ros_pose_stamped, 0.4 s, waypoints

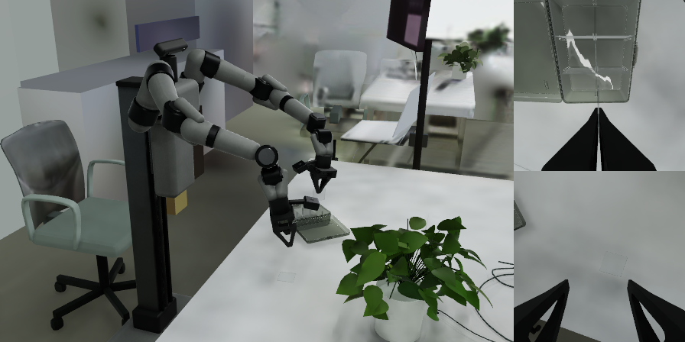R 523 -323 118, 22 13 -97, 36 -93 -4, 68. L 521 63 117, -8 -7 -99, -69 73 1, 1. Camera 904 -1660 829, -32 88 -34, 94 34 0
right_pose: {position: {x: 0.5230, y: -0.3233, z: 0.1182}, orientation: {x: -0.976, y: -0.179, z: -0.119, w: 0.045}}
right_gripper: {position: 0.0675}
left_pose: {position: {x: 0.5215, y: 0.0631, z: 0.1165}, orientation: {x: 0.369, y: -0.928, z: 0.015, w: 0.050}}
left_gripper: {position: 0.0008}

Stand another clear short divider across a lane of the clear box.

right_pose: {position: {x: 0.5300, y: -0.3561, z: 0.0657}, orientation: {x: -0.996, y: -0.052, z: -0.074, w: 0.001}}
right_gripper: {position: 0.0684}
left_gripper: {position: 0.0000}
